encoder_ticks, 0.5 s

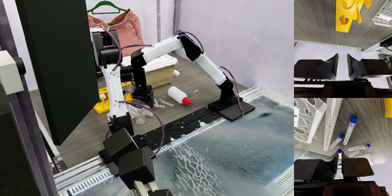R joints 59 135 112 -74 -1 13, 187 40 37, -9 -9 -99, 73 -69 0, 11. L joints -12 114 103 -84 -16 64, 352 309 157, -3 29 -96, -98 -22 -4, 32. Camera -684 659 723, 71 -48 -52, -57 -82 0
2715,3588,3324,1206,2033,2197,11,1909,3341,3221,1090,1864,2777,32

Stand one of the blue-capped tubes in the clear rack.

2738,3526,3320,1280,2075,2240,0,1971,3338,3249,1036,2058,2648,32
